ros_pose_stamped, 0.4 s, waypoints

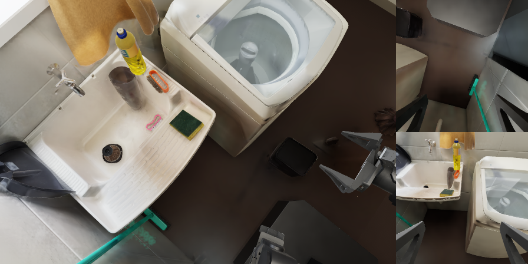R 538 -213 536, 93 3 -37, 5 -100 4, 99. L 471 74 304, -13 -5 -99, -31 95 0, 88. Base. Camera 724 82 1127, 16 -19 -97, -76 -65 0
right_pose: {position: {x: 0.5384, y: -0.2131, z: 0.5364}, orientation: {x: 0.826, y: 0.033, z: 0.563, w: 0.004}}
right_gripper: {position: 0.0993}
left_pose: {position: {x: 0.4713, y: 0.0736, z: 0.3042}, orientation: {x: 0.158, y: -0.985, z: 0.012, w: 0.067}}
left_gripper: {position: 0.0877}
base: {forward: 0.0000, left: 0.0000, turn_left: 0.000}

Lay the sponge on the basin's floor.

left_gripper: {position: 0.0882}
base: {forward: 0.0138, left: 0.0012, turn_left: -0.010}
